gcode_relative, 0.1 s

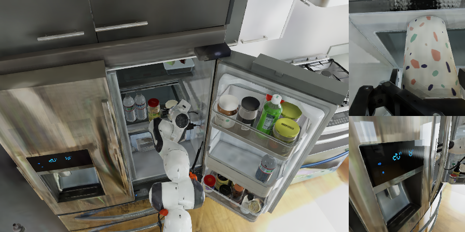R 877 -163 75, 83 -2 -56, 2 100 0, 88. Camera -257 52 1235, 67 -13 -73, -20 -98 0

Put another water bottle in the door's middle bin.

G91 G1 X0.0 Y0.0 Z0.0 A-0.1 B0.0 C0.1 S88.0
